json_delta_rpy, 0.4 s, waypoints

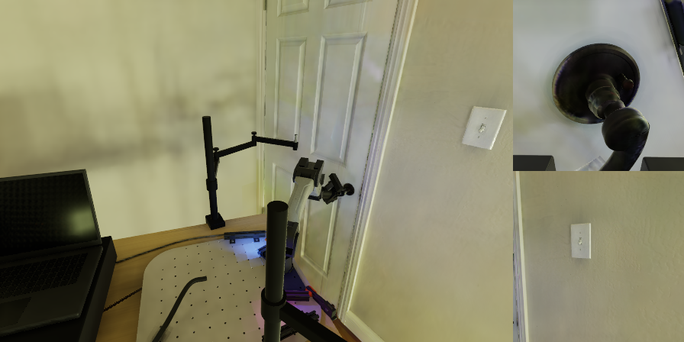R 492 442 -82, 95 16 -29, 0 -87 -49, 14. Camera -255 -542 607, 28 87 -42, 95 -30 0

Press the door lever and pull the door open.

{"arm": {"position": {"x": -90.3, "y": -3.5, "z": 21.2}, "rotation": {"roll": 15.7, "pitch": 5.5, "yaw": -7.0}, "grip": 0.00}}
